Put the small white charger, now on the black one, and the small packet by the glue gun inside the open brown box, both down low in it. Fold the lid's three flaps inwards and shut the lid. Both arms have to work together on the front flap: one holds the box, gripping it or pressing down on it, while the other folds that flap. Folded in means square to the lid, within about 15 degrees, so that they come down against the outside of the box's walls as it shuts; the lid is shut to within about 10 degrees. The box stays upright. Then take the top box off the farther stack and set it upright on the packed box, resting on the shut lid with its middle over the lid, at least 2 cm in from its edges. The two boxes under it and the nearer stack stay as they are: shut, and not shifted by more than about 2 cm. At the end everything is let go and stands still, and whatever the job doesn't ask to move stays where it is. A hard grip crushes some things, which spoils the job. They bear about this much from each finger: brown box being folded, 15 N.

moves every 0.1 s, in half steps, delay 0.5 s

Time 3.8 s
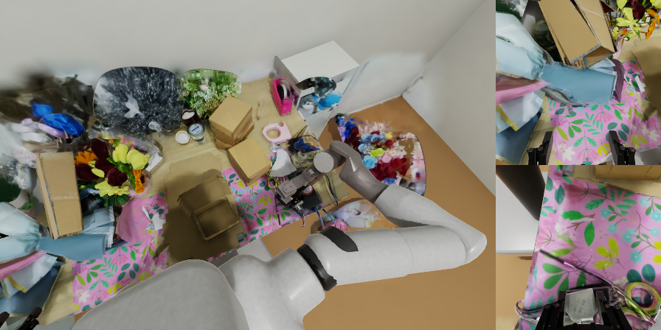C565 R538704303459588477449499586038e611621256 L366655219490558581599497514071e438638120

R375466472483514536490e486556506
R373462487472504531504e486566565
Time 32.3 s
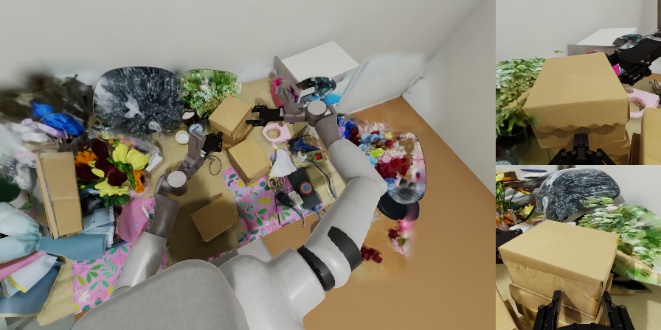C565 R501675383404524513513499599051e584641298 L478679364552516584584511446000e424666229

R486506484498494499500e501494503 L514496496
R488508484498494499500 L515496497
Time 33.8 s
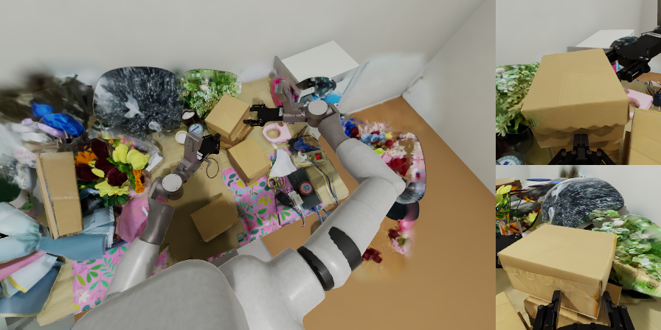C565 R499667376403522513513499599052e592632294 L476673357551517584584511447000e418668223

R478524371493494496500 L489498392e481504395
R479520369495494497500 L492500392e487496393
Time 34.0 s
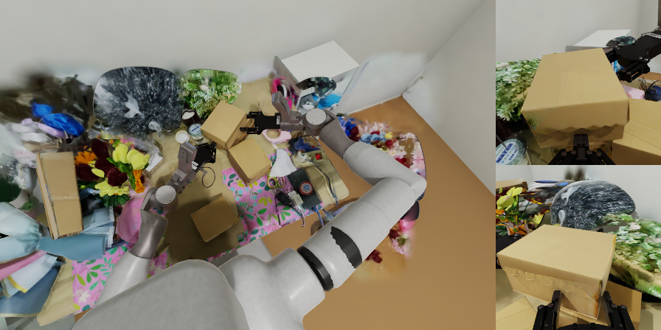C565 R496667366403522514514498599052e597624291 L473673347552517584583512446000e412670214

R482520368496494498500e480442512 L496504389501504498500
R484518369496494498500e483458511 L498504390
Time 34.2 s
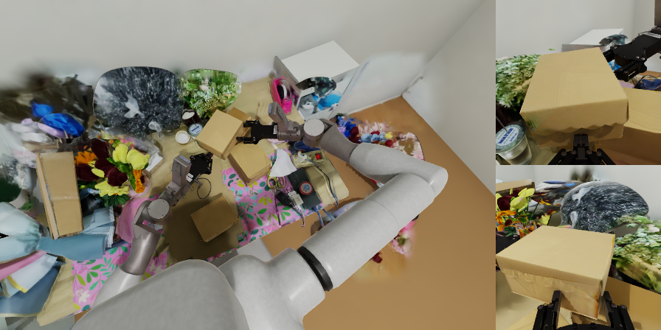C565 R493667355404522515514498599052e600613290 L470673336553517583583512445000e407671204

R488522369494494499500 L502508390
R492518371496494500500 L504510391
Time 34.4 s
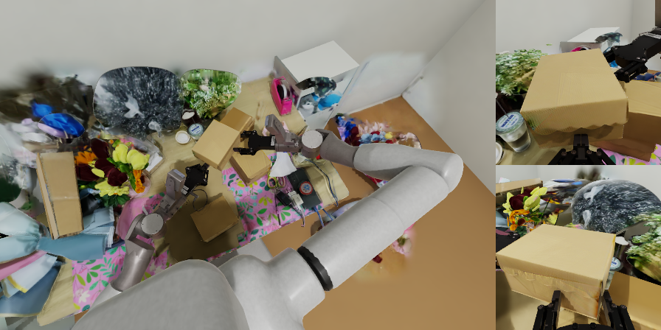C565 R490668345404522515515498599052e599603291 L468674325553517583583512445000e404671194

R492518371496496500500 L506512390499504497500e492450400
R492516371495496502500 L506512390e492440405
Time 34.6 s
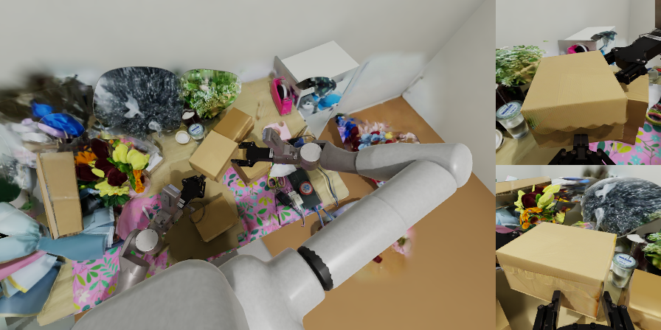C565 R489669334404523515515498599052e598597291 L466675314553517583583512445000e402670183

R492526380494496503500 L507524397
R491534389495496502500 L505534405499504497500
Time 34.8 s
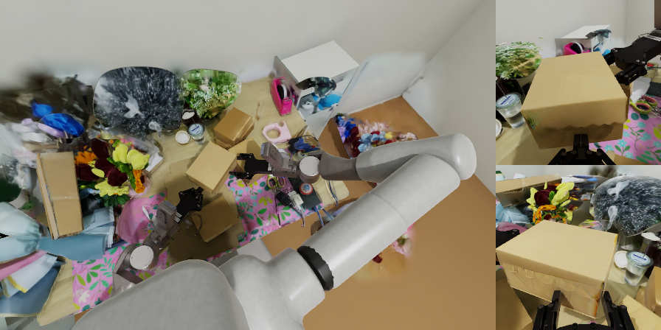C565 R488672323404524515515498599052e596593292 L465676304553517583582512445000e399666173

R491550416495496502500 L505552430
R489560440494496503500 L506570455
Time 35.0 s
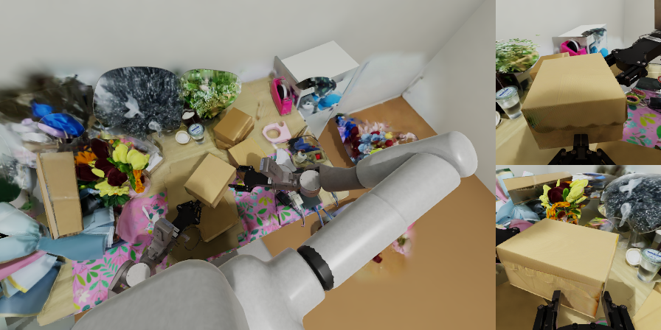C565 R488674312404524515515497599052e596593292 L464677293554517583582513444000e397661163

R489548460495496504500 L507556474
R492532473 L508536489e523516492
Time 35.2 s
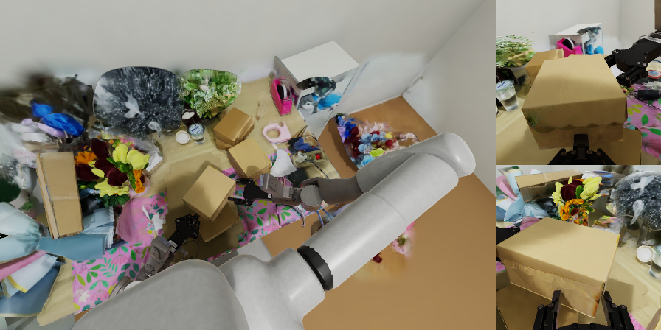C565 R488676301404524516515497599052e597595292 L464679282554517583582512444000e396655154

R494522481 L508520498e522518493
R494520481 L509516500
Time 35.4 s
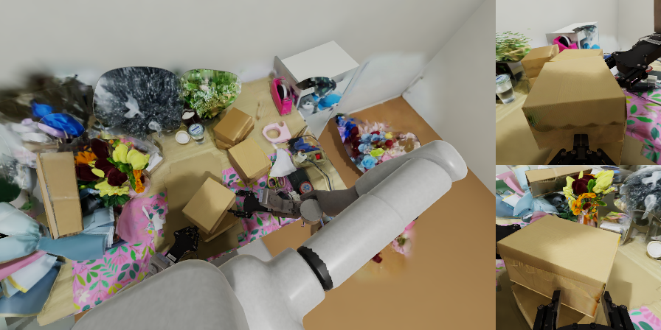C565 R487681293404525515515498599052e598602292 L464683274555516582582512443000e395650149

R494510481 L509506500
R496500482 L509496500
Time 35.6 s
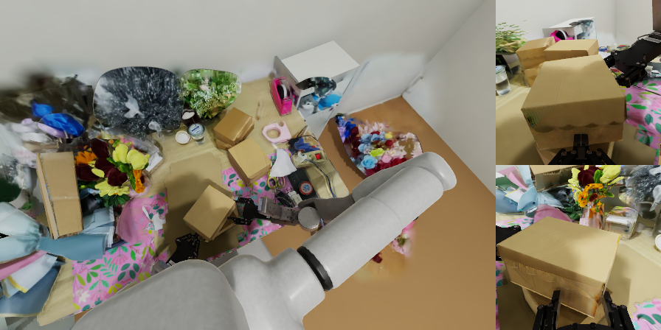C565 R487688289404525515515499599052e600610290 L463691270555517582581512443000e395649147

R496500482 L510496498
R496500482 L510496498
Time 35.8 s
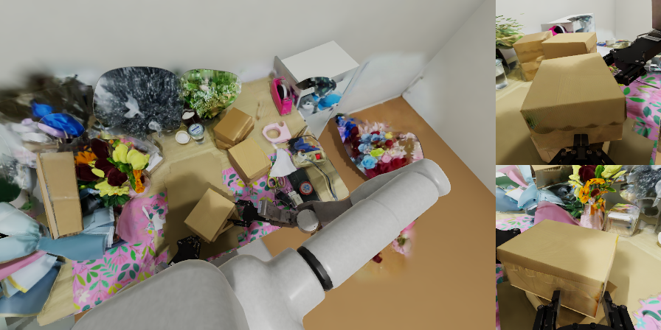C565 R487692288404524515516500599052e601615288 L463695269555518582581512443000e397651147

R497498480 L510496498
R497498480 L510496498
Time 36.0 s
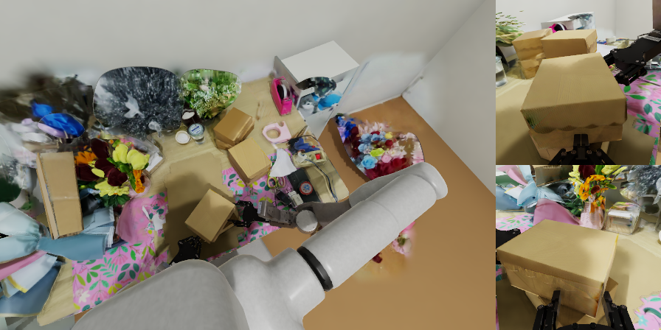C565 R486693288404524515516500599052e601617288 L463696269555517582581512443000e398651147

R496500482 L510496498
R496500482 L510496498
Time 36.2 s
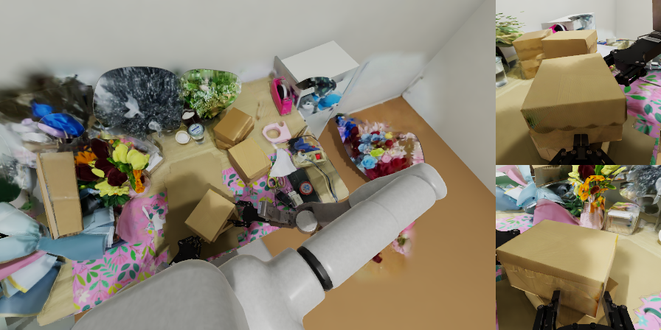C565 R486693288404524515516500599052e601617288 L463696269555517582581512443000e398651147

R506498492500496500500 L498496492
R514496503 L484494487
R528492515500500500500 L471490478
R536490522501504498500 L468486471499500502500
R538488509 L475484471
R538482497 L481482472
R522490493 L492488482
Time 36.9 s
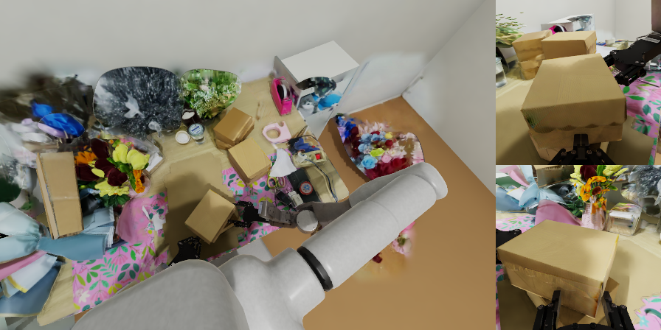C565 R487692288404523514514500599051e601616288 L463696269555516582581511443000e398650146

R507500495 L499496493
hold
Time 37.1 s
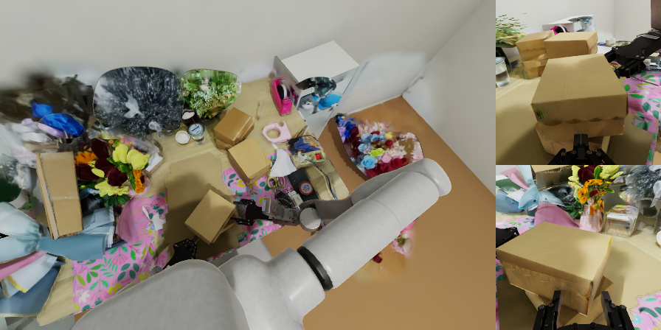C565 R490691290404523515515500599051e600612289 L459695266555516582581511443000e395647145

hold
hold
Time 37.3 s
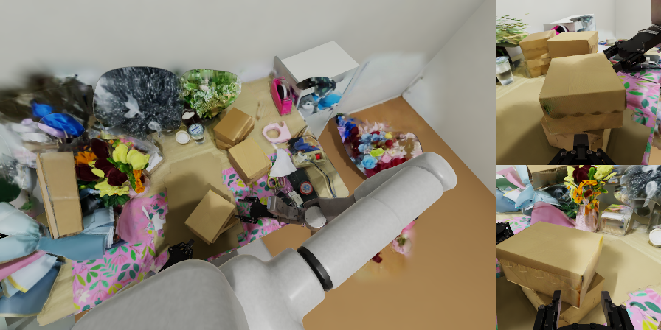C565 R494689291404523516516499599051e600608290 L457693264555517582581512443000e393642144

hold
hold
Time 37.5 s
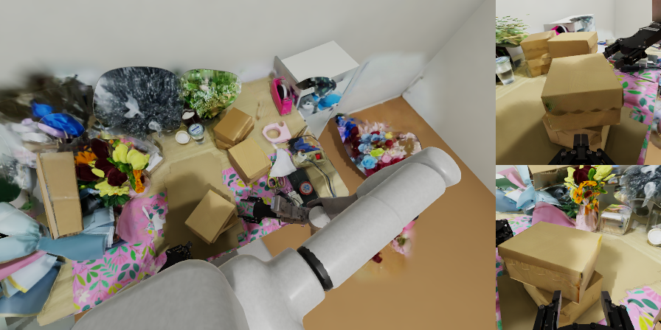C565 R496688291404523516516499599051e599605291 L456692262555517582581512443000e392640144

hold
hold
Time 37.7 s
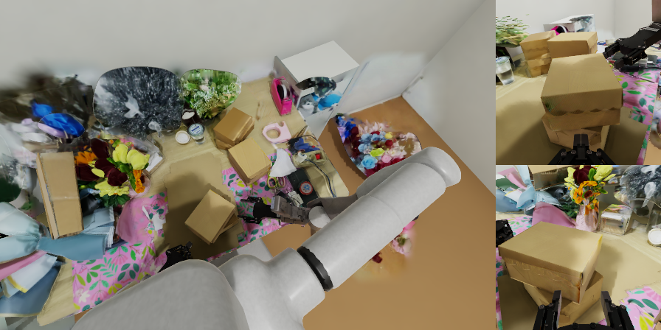C565 R496688291404523516516499599051e599605291 L456692262555517582581512443000e392639144

hold
hold
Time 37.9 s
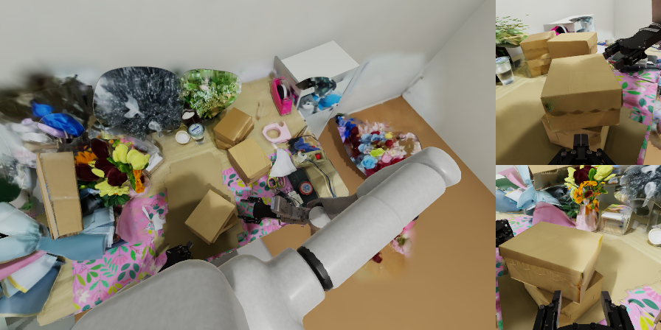C565 R496688291404524516516499599051e599605291 L456692262555517582581512443000e392639144

hold
hold
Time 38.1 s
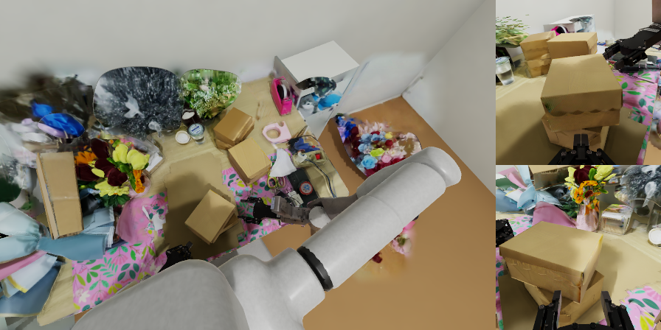C565 R496688291404524516516500599051e599605291 L456692262555517582581512443000e392639144

hold
hold
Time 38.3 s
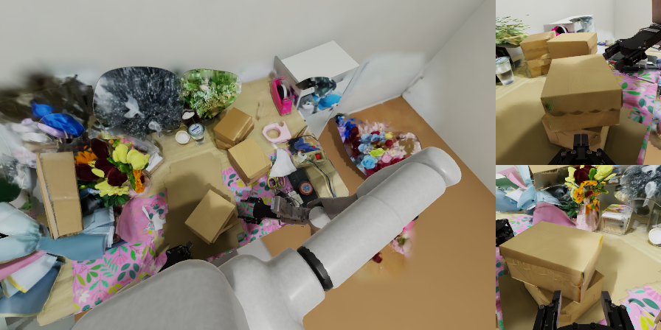C565 R496688291404524515516500599051e599605291 L456692262555517582581512443000e392639144

hold
hold
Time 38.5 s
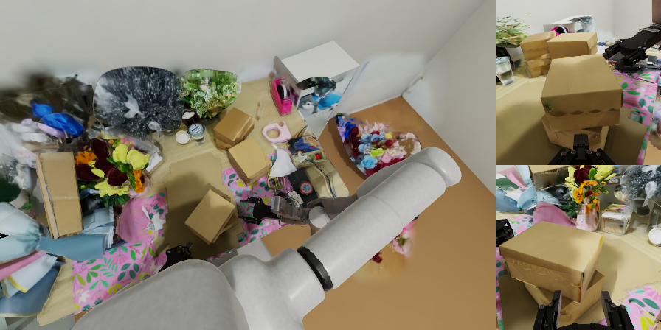C565 R496688291404524515516500599051e599605291 L456692262555517582581512443000e392639144

hold
hold
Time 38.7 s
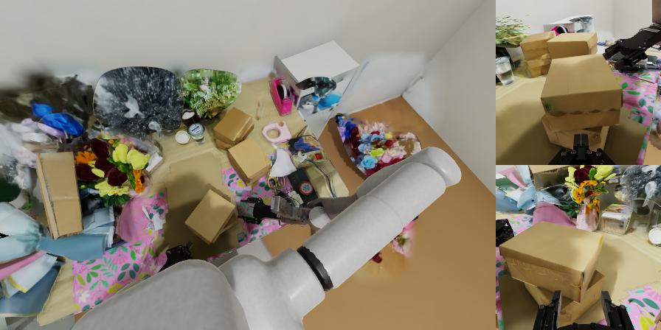C565 R496688291404524515516500599051e599605291 L456692262555517582581512443000e392639144

done
